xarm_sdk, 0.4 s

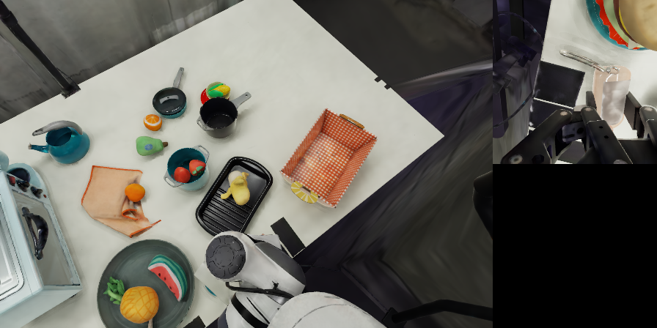R 339 -129 33, -3 -17 -99, 99 12 -5, 33. Camera 297 -62 858, 27 -28 -92, -71 -71 1
arm.set_servo_cartesian([339.4, -128.5, 33.0, -177.2, 9.5, 97.3])
arm.set_gripper_position(313)

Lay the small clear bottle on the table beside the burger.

arm.set_servo_cartesian([343.9, -131.4, 21.8, -177.1, 9.3, 96.8])
arm.set_gripper_position(461)
